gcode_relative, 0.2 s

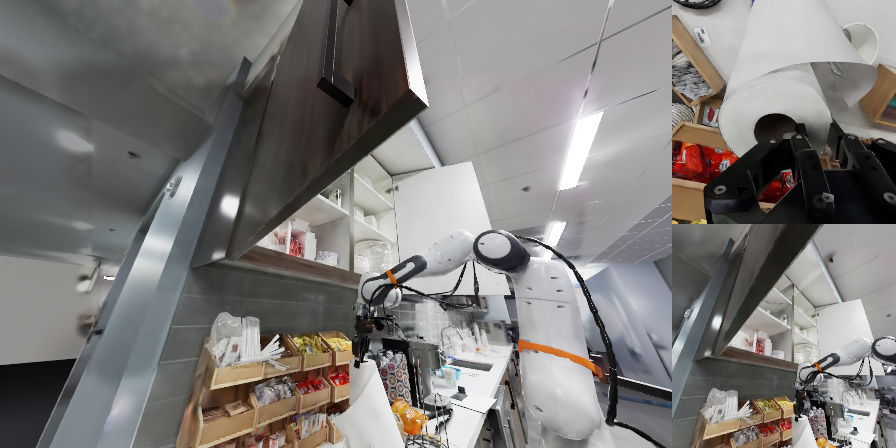R 545 -30 302, 18 1 -98, -13 99 -2, 25. Camera 50 755 483, 58 -71 40, -79 -62 4

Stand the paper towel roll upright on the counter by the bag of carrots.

G91 G1 X-0.1 Y0.0 Z-6.3 A-0.2 B0.1 C0.0 S0.1
